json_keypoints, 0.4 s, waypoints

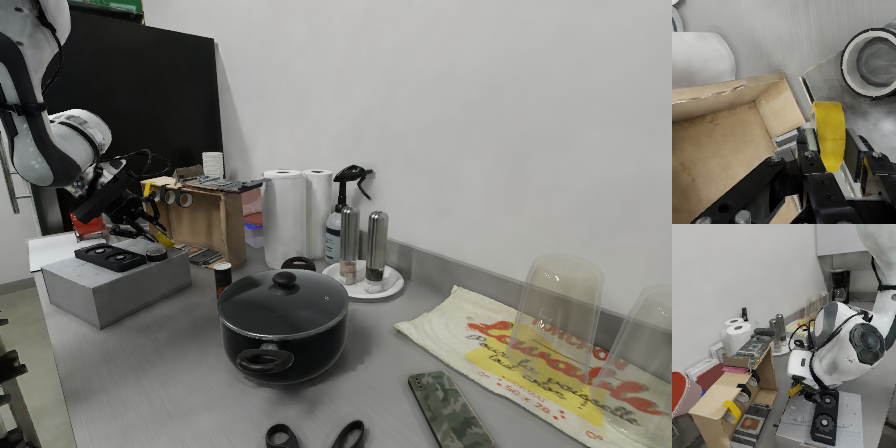R 517 281 142, 62 -15 -77, -75 18 -64, 20. Camera 270 -605 441, 68 67 -30, 71 -70 3
{"arm": {"points": [442.6, 299.3, 234.2, 532.1, 277.2, 154.9, 502.4, 284.3, 129.4]}}

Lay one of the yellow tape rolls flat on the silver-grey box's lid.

{"arm": {"points": [441.0, 298.0, 235.4, 536.3, 274.7, 161.1, 495.3, 284.5, 125.7]}}
